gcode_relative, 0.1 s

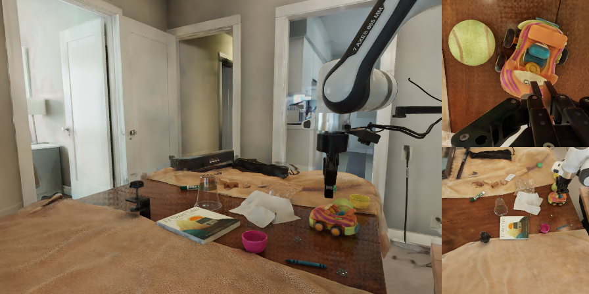R 365 -163 104, 1 -1 -100, -27 96 -2, 11. Camera 203 552 315, 59 -80 -12, -80 -59 -1

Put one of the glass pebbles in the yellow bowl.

G91 G1 X6.0 Y16.0 Z0.1 A0.1 B-0.2 C0.1 S40.0
